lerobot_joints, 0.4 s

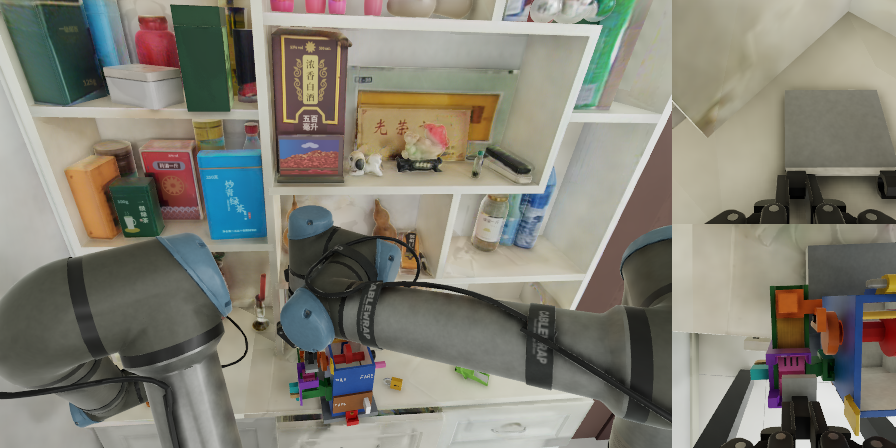R joints -34 -103 -92 -76 92 51, 421 97 214, -1 -1 -100, 9 -100 1, 13. L joints -64 -122 -120 5 100 -13, 611 504 17, 44 39 -81, 67 -74 0, 13. Camera -95 108 817, 86 -9 -50, -8 -100 3
{"right_j1.pos": -33.9, "right_j2.pos": -102.8, "right_j3.pos": -91.9, "right_j4.pos": -76.5, "right_j5.pos": 91.9, "right_j6.pos": 51.2, "right_grip.pos": 15, "left_j1.pos": -64.0, "left_j2.pos": -122.0, "left_j3.pos": -120.4, "left_j4.pos": 5.4, "left_j5.pos": 99.7, "left_j6.pos": -13.4, "left_grip.pos": 15}

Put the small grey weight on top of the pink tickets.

{"right_j1.pos": -34.2, "right_j2.pos": -104.9, "right_j3.pos": -92.0, "right_j4.pos": -75.1, "right_j5.pos": 92.1, "right_j6.pos": 49.4, "right_grip.pos": 0, "left_j1.pos": -64.0, "left_j2.pos": -122.0, "left_j3.pos": -120.4, "left_j4.pos": 5.4, "left_j5.pos": 99.7, "left_j6.pos": -13.4, "left_grip.pos": 0}
